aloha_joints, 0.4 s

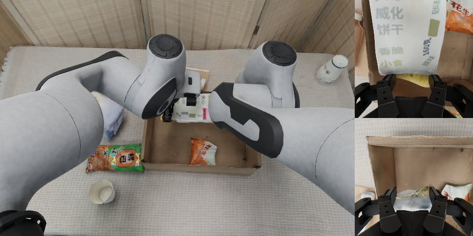R joints -6 13 11 -127 3 146 48, 573 -197 148, 10 8 -99, -99 3 -10, 55. L joints -7 22 -18 -113 13 137 14, 574 9 144, 6 2 -100, -100 2 -6, 55. Camera 215 -27 876, 41 1 -91, 2 -100 0
[-0.114, 0.392, -0.309, -1.974, 0.229, 2.384, 0.240, 0.64, -0.110, 0.227, 0.184, -2.216, 0.051, 2.540, 0.840, 0.65]

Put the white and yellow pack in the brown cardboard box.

[-0.171, 0.607, -0.262, -1.937, 0.296, 2.599, 0.202, 0.65, -0.070, 0.458, 0.165, -2.206, 0.023, 2.777, 0.888, 0.64]
